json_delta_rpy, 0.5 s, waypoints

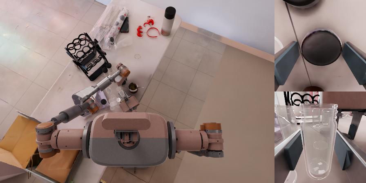R 395 101 55, 83 55 -5, 55 -83 0, 39. L 512 94 15, -1 -1 -100, 83 -56 0, 61. Camera -43 -42 1355, 33 1 -94, 1 -100 -1

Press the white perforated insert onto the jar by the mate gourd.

{"right": {"position": {"x": 0.1, "y": 0.1, "z": 0.0}, "rotation": {"roll": 0.2, "pitch": 0.0, "yaw": 0.1}, "grip": 0.00}, "left": {"position": {"x": -14.4, "y": 10.6, "z": 35.7}, "rotation": {"roll": 0.2, "pitch": -0.1, "yaw": 3.5}, "grip": 0.60}}
